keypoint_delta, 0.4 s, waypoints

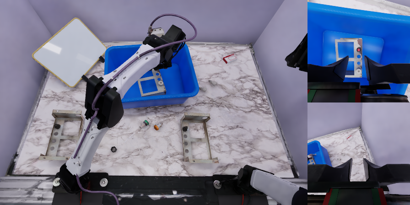R 442 383 355, 26 49 83, 95 0 -30, 40. L 15 599 509, -18 74 65, 97 1 25, 55. Camera 715, 1 89 47, 100 -1 0

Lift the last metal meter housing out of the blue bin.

R500500500500500500500500500 L501522500509495506500500504
